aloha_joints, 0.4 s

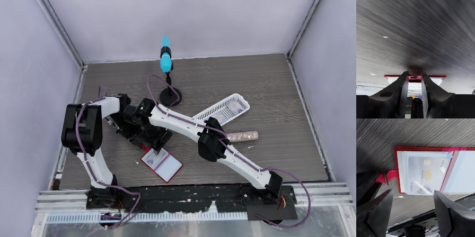R joints 63 150 147 -90 2 103, 195 148 52, 0 -6 -100, -64 -77 4, 56. L joints -7 106 60 -55 15 -53, 231 206 14, -22 -25 -94, 75 -67 0, 19. Camera -196 -2 953, 51 4 -86, -1 -100 -5
[-0.115, 1.856, 1.049, -0.964, 0.266, -0.926, 0.21, 1.095, 2.616, 2.573, -1.578, 0.037, 1.797, 0.62]

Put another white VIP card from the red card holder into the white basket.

[-0.115, 1.857, 1.049, -0.973, 0.267, -0.924, 0.00, 1.097, 2.589, 2.550, -1.554, 0.040, 1.797, 0.62]
